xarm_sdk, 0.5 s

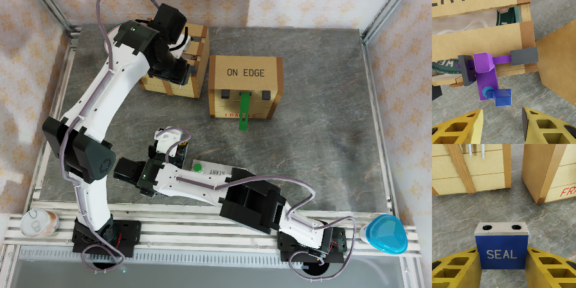R 273 111 88, 85 -16 -49, -22 -97 -7, 38. L 434 108 189, 30 -8 -95, -27 -96 -1, 37. Camera 10 -29 844, 32 2 -95, 3 -100 -1
right.set_servo_cartesian([272.7, 110.6, 88.5, -172.4, -60.2, -19.6])
right.set_gripper_position(339)
left.set_servo_cartesian([433.7, 107.8, 189.0, -179.6, -18.2, -15.9])
left.set_gripper_position(332)

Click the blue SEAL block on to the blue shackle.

right.set_servo_cartesian([355.6, 120.2, 82.1, -170.4, -78.9, -22.5])
right.set_gripper_position(0)
left.set_servo_cartesian([437.6, 101.5, 189.6, -172.4, -17.8, -14.9])
left.set_gripper_position(323)
